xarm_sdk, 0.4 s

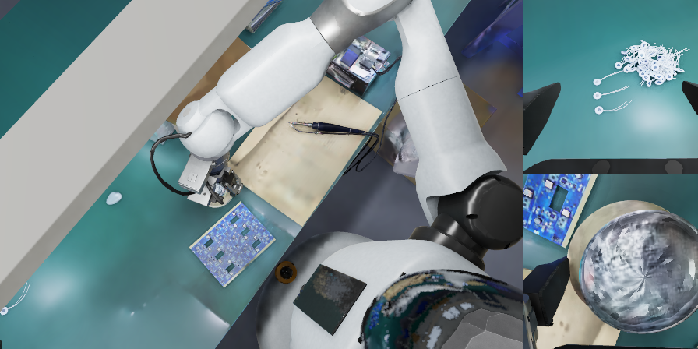R 399 -47 53, -5 15 -99, 96 27 -1, 88. L 541 461 226, 76 -29 -58, -36 -93 -2, 98. Camera 192 42 1032, 14 -18 -97, -80 -61 0
right.set_servo_cartesian([398.9, -47.4, 53.4, -179.7, -9.2, 105.5])
right.set_gripper_position(760)
left.set_servo_cartesian([540.8, 461.3, 226.4, -178.3, -54.3, -22.8])
left.set_gripper_position(850)

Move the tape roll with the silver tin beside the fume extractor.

right.set_servo_cartesian([432.7, 1.0, 26.6, -180.1, -9.0, 105.3])
right.set_gripper_position(603)
